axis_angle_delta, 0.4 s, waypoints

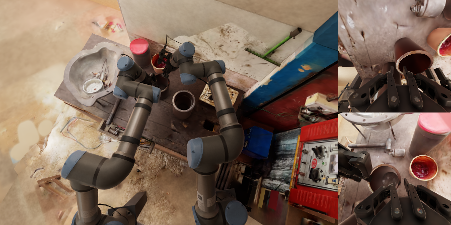R 833 -63 176, 12 40 -91, 91 -42 -6, 29. L 733 2 175, -11 -39 -91, 90 -42 7, 33. Camera 291 -17 1248, 26 -4 -97, -15 -99 0

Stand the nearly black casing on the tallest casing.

right position: 0.4 1.3 -3.3; rotation: -0.48 0.88 -0.01 0.2; gripper: 2.9
left position: -0.4 -1.5 -3.3; rotation: -0.63 0.78 -0.01 0.7; gripper: 3.3
